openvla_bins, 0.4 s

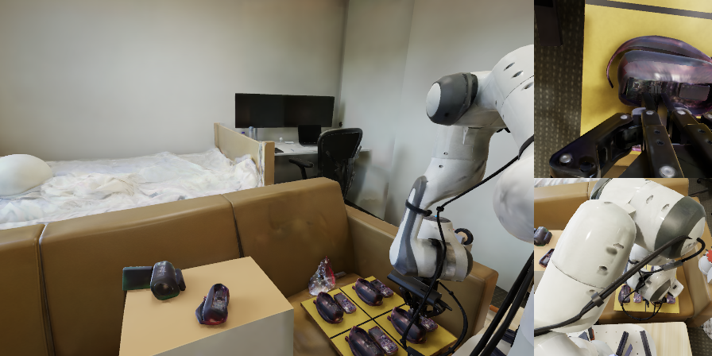R 475 444 823, 0 96 28, -52 -24 82, 7. Camera 776, 0 -96 -28

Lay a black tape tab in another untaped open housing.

128 128 128 129 128 128 73
